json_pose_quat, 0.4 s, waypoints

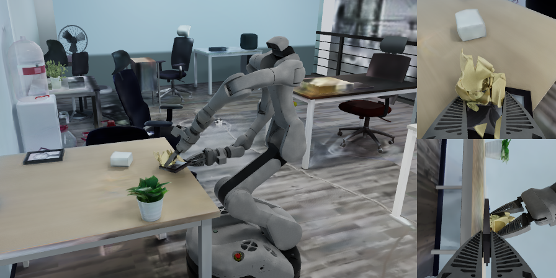R 292 -139 7, 98 21 0, 0 0 100, 15. L 401 -121 33, 46 -37 -81, -65 -76 -1, 80. Base. Camera 832 1706 846, -32 -88 -34, -94 34 0
{"right": {"position": [0.292, -0.139, 0.007], "rotation": [0.446, 0.445, 0.550, 0.549], "gripper": 0.015}, "left": {"position": [0.401, -0.121, 0.033], "rotation": [0.101, 0.892, -0.328, 0.294], "gripper": 0.080}, "base": [0.000, 0.000, 0.000]}

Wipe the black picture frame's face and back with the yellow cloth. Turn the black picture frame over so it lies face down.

{"right": {"rotation": [0.444, 0.447, 0.549, 0.549], "gripper": 0.000}, "left": {"position": [0.389, -0.127, 0.031], "rotation": [0.107, 0.895, -0.325, 0.287], "gripper": 0.077}}
